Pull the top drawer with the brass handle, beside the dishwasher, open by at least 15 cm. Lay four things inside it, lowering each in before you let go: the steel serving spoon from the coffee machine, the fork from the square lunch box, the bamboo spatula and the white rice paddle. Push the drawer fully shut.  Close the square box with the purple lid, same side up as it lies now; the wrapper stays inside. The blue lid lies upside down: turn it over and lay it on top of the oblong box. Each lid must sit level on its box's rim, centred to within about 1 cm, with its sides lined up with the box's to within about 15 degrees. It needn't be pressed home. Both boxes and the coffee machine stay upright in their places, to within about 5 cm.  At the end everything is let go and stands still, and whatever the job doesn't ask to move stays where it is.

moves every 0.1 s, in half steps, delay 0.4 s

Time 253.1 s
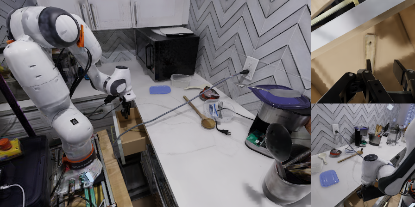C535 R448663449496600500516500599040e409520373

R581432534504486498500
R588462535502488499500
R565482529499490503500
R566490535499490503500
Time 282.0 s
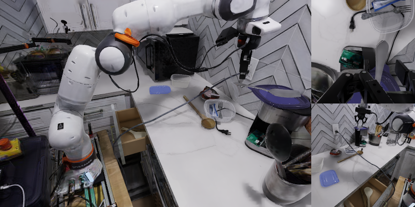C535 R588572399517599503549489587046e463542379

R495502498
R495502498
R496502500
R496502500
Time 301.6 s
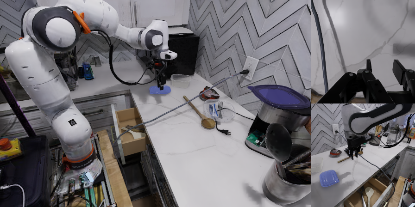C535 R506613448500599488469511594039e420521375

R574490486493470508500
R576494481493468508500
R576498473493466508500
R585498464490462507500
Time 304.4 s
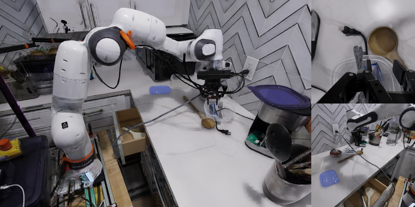C535 R571619412511595472410522539039e453536386

R537522514504492503500
R534522514504492503500
R532522513505492504500
R527520513505492504500
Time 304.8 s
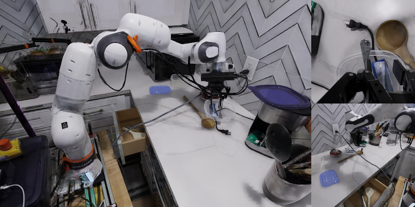C535 R576622413512595471410523538039e458540388

R522518511505494504500
R515516512505494504500
R511514512505494504500
R510512511505494504500
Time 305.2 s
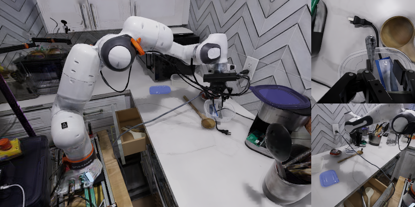C535 R579623414512595471410523537039e460542389

R507512510505494504500
R507512510505494504500
R505510509505496504500
R503506505
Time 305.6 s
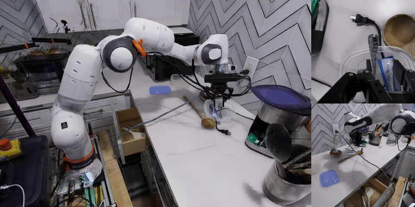C535 R580623414513595471410523537039e461543390

R500502504
hold
R496498500
R495498498
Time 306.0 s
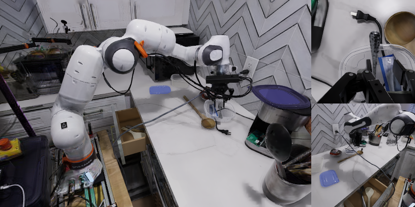C535 R582625415512595472409522535039e462544390

R495498498
R495498498
R495498498
R497498499
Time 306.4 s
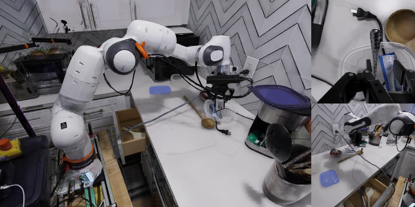C535 R582625416512596473409521535039e463545390

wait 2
R503518494
R511538487
R514554484
R518566482500498500500
R518570484
R518566486
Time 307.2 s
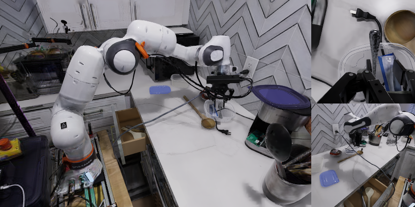C535 R582626415511596473409520535039e463545390

R514548493502496495500
R512530496502496495500
R509514500502496495500
R507508501
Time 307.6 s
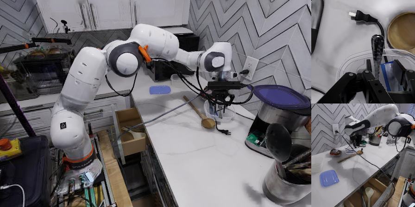C535 R583633412509596472408519535039e465547390

R507506501502498495461
R506506499502498495461
R504506498501498497464
R500504496501498497474
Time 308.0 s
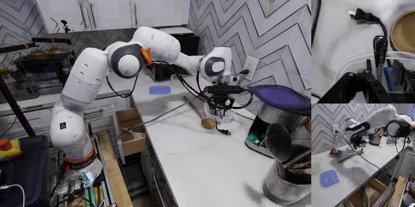C535 R583637412509596472408519535039e466548390

R500500496499500498484
R497500495500500500487
R495500496498500501487
R496500497498500501487
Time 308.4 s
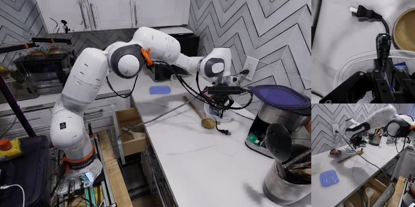C535 R585638412511596473408520534015e466548390

hold
hold
hold
hold
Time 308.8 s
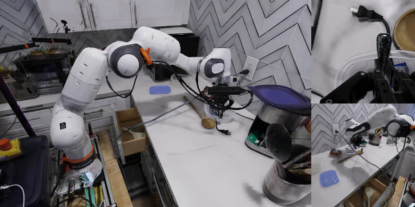C535 R584638412512596474408521534013e466548389

R496480505
R493460508
R482436509
R472416508
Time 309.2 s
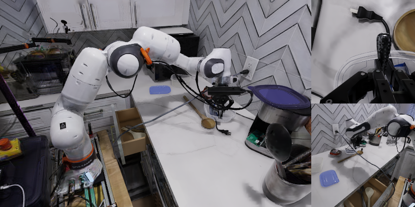C535 R584638412512596474408521534013e466547389

R475430504
R480454501
R487478498
R491496496
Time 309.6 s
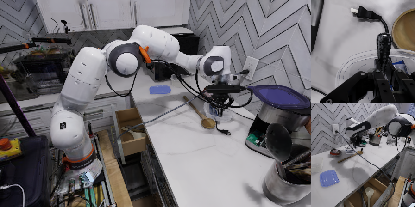C535 R584634413512596474408521534013e465546389

R494500497
R495498498
R497494499
R498494501
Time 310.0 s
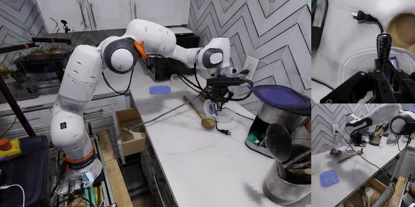C535 R582627413513596474408521534013e462543388

R501494502
R504494503
R504494503
R504496503
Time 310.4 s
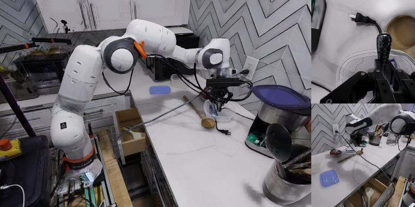C535 R581628413511596473408521534013e462543388

hold
hold
hold
hold
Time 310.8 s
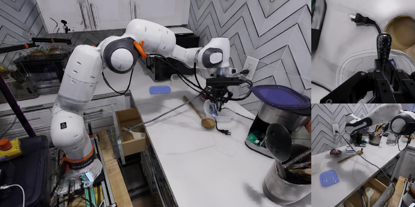C535 R581627413511596473408521534013e462543389

hold
R476498485504512500490
R451492471508526498490
R438490463511530499490
R417482458515532499490
R403474458518530500490
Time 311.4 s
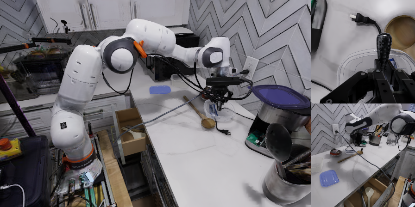C535 R581626413511596473408521534013e461542388

R395472460520530499490
R379454468523518501490
R364438479526506502490
R365438492524494503490
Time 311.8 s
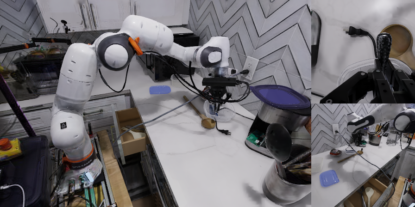C535 R574624407508596474414520548013e456537385

R369444501522486504490
R373456508519482506490
R401476509514486504490
R405492516512486505490
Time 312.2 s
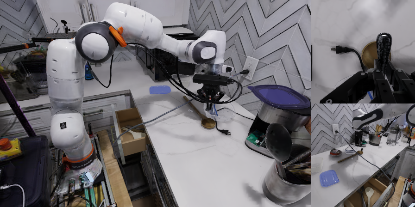C535 R561617404505598480417515554013e446530380

R402502524511484503490
R394508531512482505490
R412506526511484503490
R410508527510484502490
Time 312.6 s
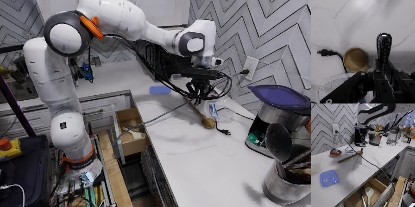C535 R546609404504599486414510549013e431523373

R408512528509484500490
R400516534509482500490
R418514529511486499490
R418516529511486499490
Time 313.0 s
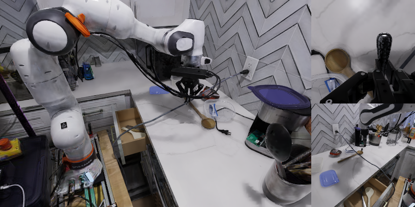C535 R535609408502599488410507544013e424521371

R416518529510486497490
R408522530508484498490
R424520527507486496490
R422522523507486496490
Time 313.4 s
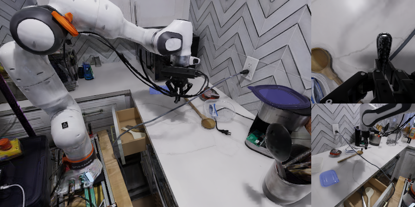C535 R522610412500599488407505537013e416519367

R418526520504488495490
R409530521503488496490
R426524518503490496490
R424526515500492496490
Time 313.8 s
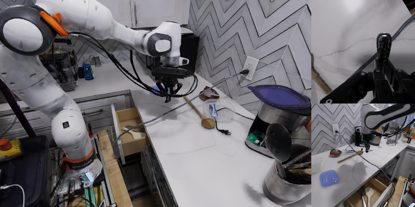C535 R512612415500599488405504531013e410519365

R421530512497494495490
R411536511495494496490
R427530507497494495490
R426532501493496495490
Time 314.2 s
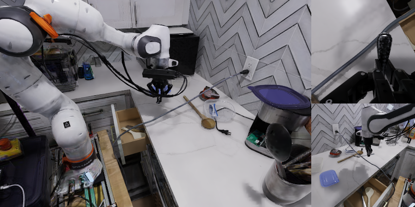C535 R500615418500599486403503524013e404519362

R426534496490496494490
R416540495486494494490
R431532493488496495490
R427532491486496494490
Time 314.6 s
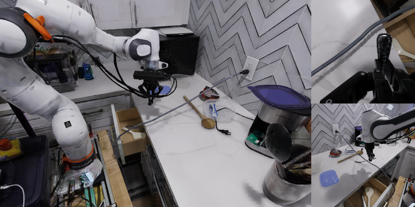C535 R489620420500598482402503519013e399520360

R424534488486496494490
R414538487481496494490
R430532487486498494490
R430532487486496494490
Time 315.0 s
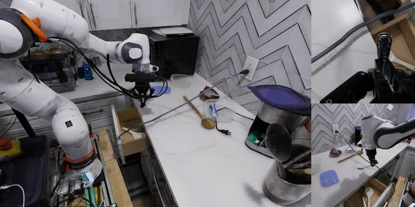C535 R478625421501597475401505515013e395521358

R429534485484496495490
R420538485482496496490
R434532487486498496490
R439544491488502495490
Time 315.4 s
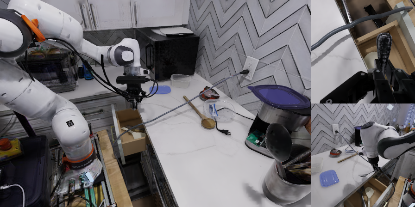C535 R467630420502594466401507512013e393521357

R443558494488506495490
R437572497487510493490
R451564501491508496490
R471576509497516495490
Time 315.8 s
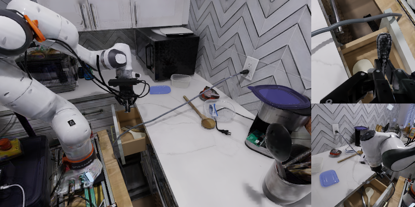C535 R457634419505591458401509508013e392521358

R490588515503522492490
R501604515503528489490
R506588511503522492490
R511592512504524491490
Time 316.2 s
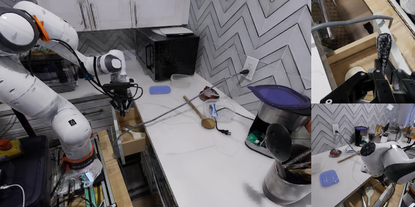C535 R448642418507587451401513509013e394521362

R516594517506528490490
R519602519507530487490
R515584515506524490490
R510582531511524487490
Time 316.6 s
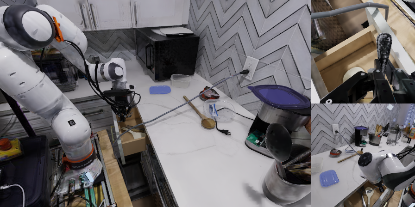C535 R448653419505587450403517519013e401520369

R509578552517524484490
R508570559518522484490
R508570571523522483490
R506568576526522484490
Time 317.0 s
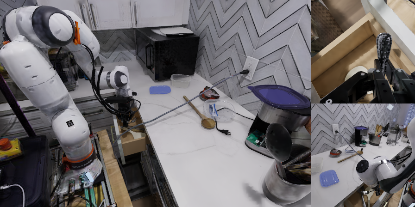C535 R450665421504587451407522531013e410520378

R504562572526520484490
R500556565526520489490
R496548556526520493490
R496542548526518498490
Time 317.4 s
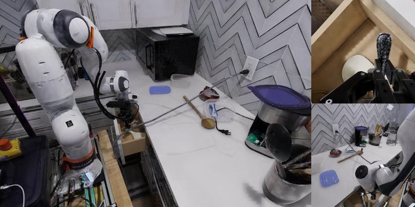C535 R452674428508590458413527541013e419522384

R497536538524516499490
R499528528520514499490
R497524520519514501490
R493520517520514503490
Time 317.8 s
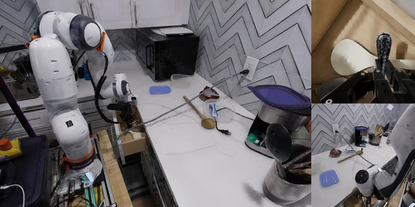C535 R452682438511594469419527552013e426525389

R492520515521514505490
R490520512522514504490
R489520508523514506490
R488516504519512506490
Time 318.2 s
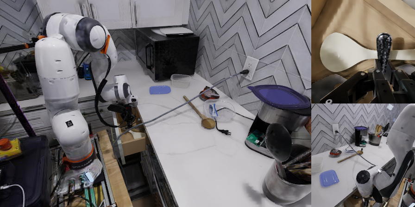C535 R452684441510596475422524557013e429526391

R491512500514508504490
R495508498510506502490
R495504498507504501490
R494504497507504501490
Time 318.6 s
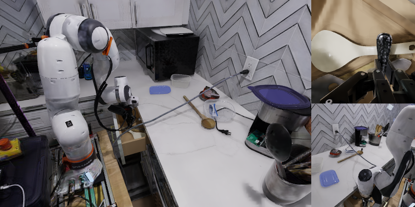C535 R451687444507598483424516563013e431527392

R494502497505504502490
R495502496505504502490
R498500496
hold
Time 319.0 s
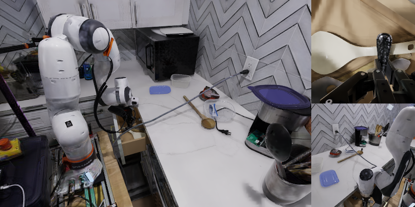C535 R451687444507599485425515564013e431527392

hold
hold
hold
hold
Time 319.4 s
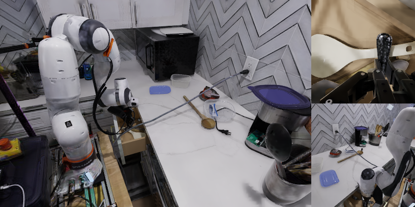C535 R450688444505599487426512566013e432527392

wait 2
R502498499499500498514
R502498499499500498514
R499500498499500498514
R499500498497500499506
hold
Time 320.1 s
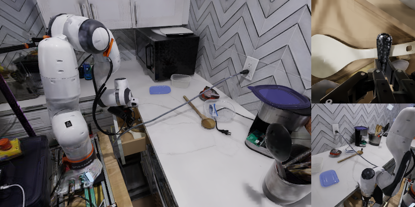C535 R450688444505599488426512566013e432527391

hold
hold
hold
hold
